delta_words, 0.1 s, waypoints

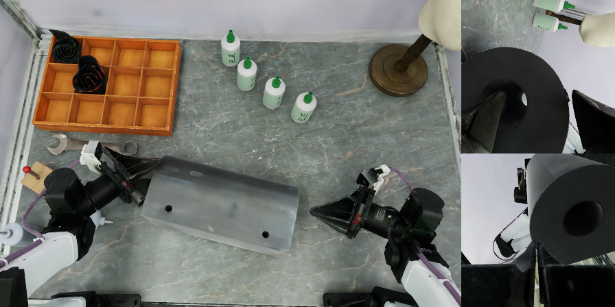R 183 725 97, -88 18 44, 1 93 -36, 0. L -172 756 185, 71 28 65, 11 -95 30, 81. Camera 866, 0 96 29, 100 0 0

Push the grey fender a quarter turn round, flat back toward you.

R right 3 down 34 away 2 tipaway 4 ccw 1 tipright 2 L left 15 up 12 near 3 tipaway 6 cw 3 tipleft 1 open 1
